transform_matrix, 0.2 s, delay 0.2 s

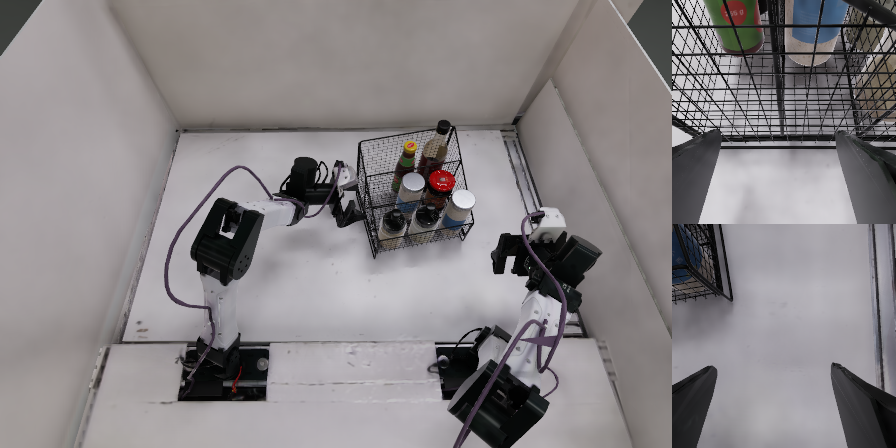R 228 -388 133, 83 2 -56, 2 -100 0, 91. L 410 -26 84, 18 -94 -27, -98 -19 0, 92. Camera -147 33 940, 49 0 -87, -1 -100 -1
right matrix: 0.563 0.020 0.826 0.228 0.010 -1.000 0.017 -0.388 0.826 -0.001 -0.563 0.133; gripper: 0.091
left matrix: 0.054 -0.982 0.183 0.410 -0.267 -0.191 -0.944 -0.026 0.962 0.002 -0.273 0.084; gripper: 0.092

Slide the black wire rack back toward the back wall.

right matrix: 0.563 0.020 0.826 0.228 0.010 -1.000 0.018 -0.388 0.826 -0.002 -0.563 0.133
left matrix: -0.022 -0.998 0.066 0.417 -0.170 -0.062 -0.984 -0.112 0.985 -0.033 -0.168 0.107
